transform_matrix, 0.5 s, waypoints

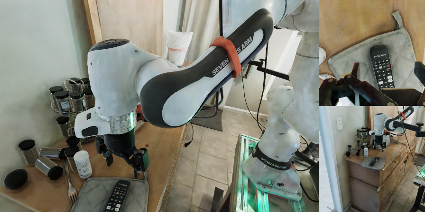R 439 393 99, -2 -1 -100, -100 -7 2, 88. Camera 242 610 498, 35 -77 -53, -89 -45 7
matrix: 0.069 -0.997 -0.023 0.439 -0.998 -0.068 -0.006 0.393 0.004 0.024 -1.000 0.099; gripper: 0.088

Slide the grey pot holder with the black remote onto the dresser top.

matrix: 0.172 -0.985 -0.011 0.452 -0.985 -0.172 -0.003 0.414 0.001 0.012 -1.000 0.089
